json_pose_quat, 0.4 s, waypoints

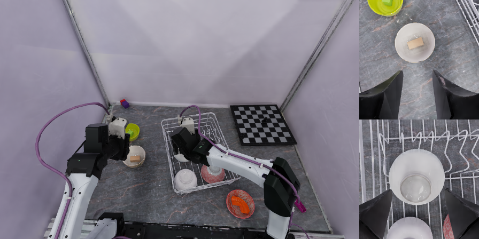R 349 44 162, 79 13 -60, 19 -98 4, 74. L 262 298 245, 75 -11 -65, -19 -98 -5, 40. Camera -120 47 885, 65 3 -76, 5 -100 0
{"right": {"position": [0.349, 0.044, 0.162], "rotation": [0.027, -0.891, -0.094, -0.444], "gripper": 0.074}, "left": {"position": [0.262, 0.298, 0.245], "rotation": [0.018, 0.904, -0.098, 0.416], "gripper": 0.040}}

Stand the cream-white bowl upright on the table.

{"right": {"position": [0.347, 0.042, 0.158], "rotation": [0.021, -0.892, -0.094, -0.442], "gripper": 0.075}, "left": {"position": [0.259, 0.286, 0.235], "rotation": [0.043, 0.913, -0.094, 0.395]}}
